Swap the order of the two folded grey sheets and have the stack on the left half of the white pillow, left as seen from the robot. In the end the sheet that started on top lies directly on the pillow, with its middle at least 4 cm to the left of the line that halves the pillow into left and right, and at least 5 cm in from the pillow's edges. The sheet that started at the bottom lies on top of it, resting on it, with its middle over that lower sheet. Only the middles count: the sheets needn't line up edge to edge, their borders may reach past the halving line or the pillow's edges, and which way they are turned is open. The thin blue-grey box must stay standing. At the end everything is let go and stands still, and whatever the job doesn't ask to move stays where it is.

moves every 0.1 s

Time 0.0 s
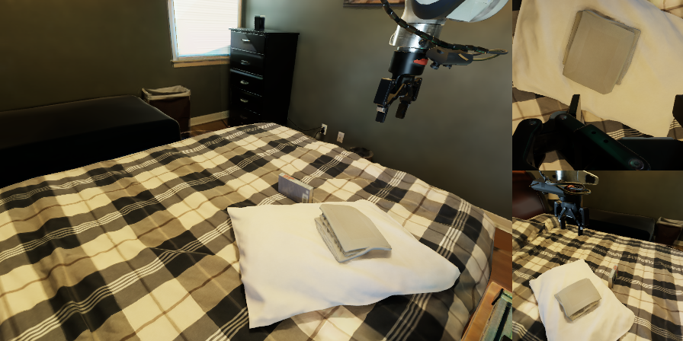C531 R589556412499600494417496444088e639478306

R502508501500501500468
R504515501500503500468
R508529502500505501470
R511541504501508502480
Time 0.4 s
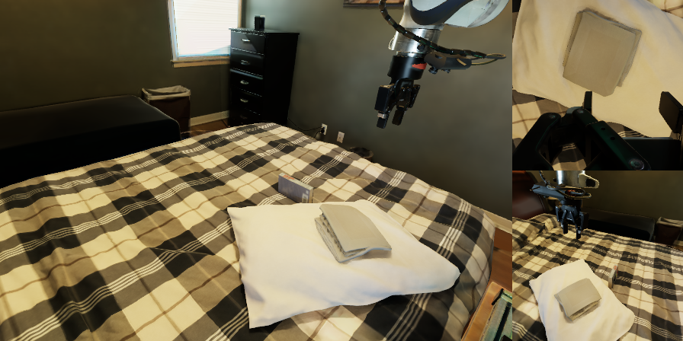C531 R590560412500600494417496445062e639478307

R510537504501507502489
R510539503501508502500
R510541502501509503500
R510543502502510503500
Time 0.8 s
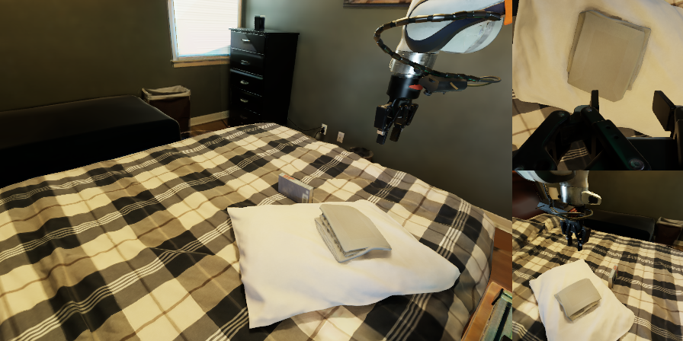C531 R593572413499600494414496450055e638478308

R511547502501511503500
R511549502501511503500
R511548502501511503500
R511549502501511504500
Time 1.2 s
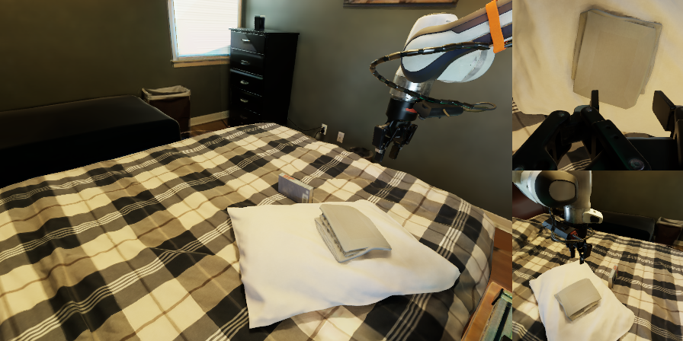C531 R596586414497600495410495457055e637478311

R511549503501512504500
R512548503501511503500
R512548503501511503500
R512548503502511503500
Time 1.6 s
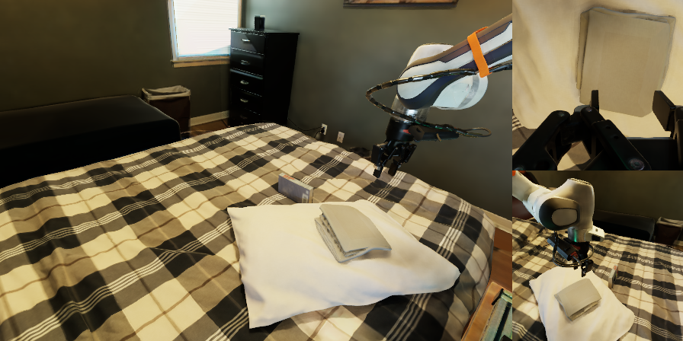C531 R600600415495600496406493465055e635479316

R511547503502511503500
R508533502501509502500
R508529502501507502500
R506525503501505502500
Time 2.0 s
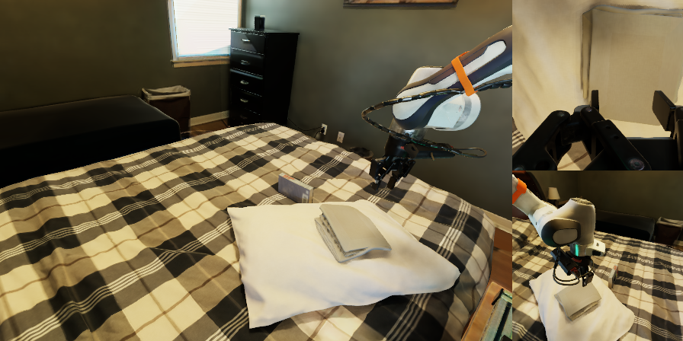C531 R603611416493600496404493472055e632480321

R507524503501504502500
R507523502501503502500
R506519502
R506515502
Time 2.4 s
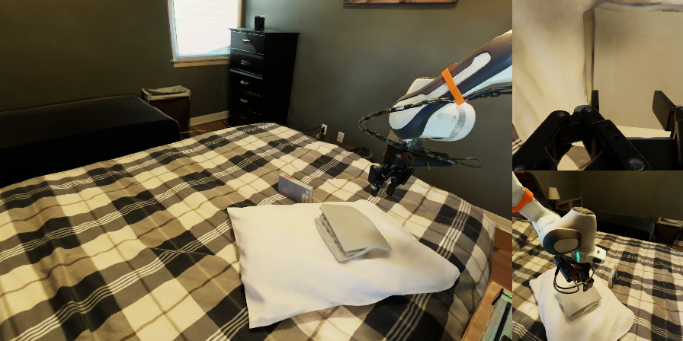C531 R604617416493600497403492475055e630481325

R505512501
R505511501
R505510501
R506511501
